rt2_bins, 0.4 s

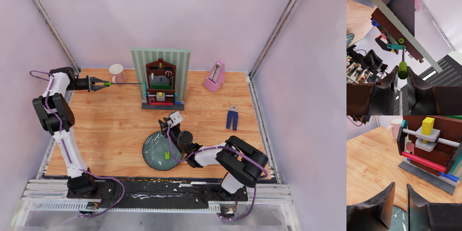R 297 -9 158, 82 57 1, 57 -82 -1, 19. L 473 275 199, 30 -92 -27, 72 4 69, 15. Camera -120 -49 917, 50 -1 -86, 1 -100 2

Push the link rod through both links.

0 128 128 128 128 128 128 195 128 123 127 128 130 127 255
